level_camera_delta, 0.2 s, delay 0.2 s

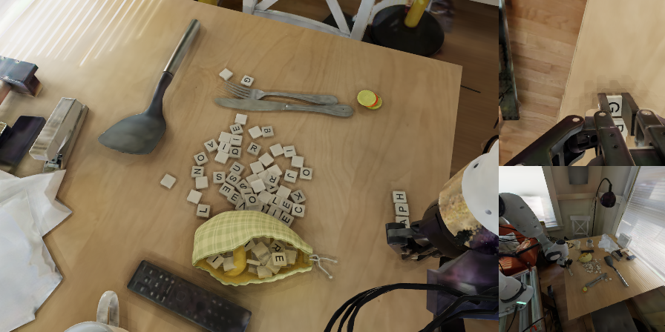R 234 520 124, 0 100 1, -100 0 7, 17. Camera 539, -1 89 45, 100 1 0

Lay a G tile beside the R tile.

R495503499499500500483
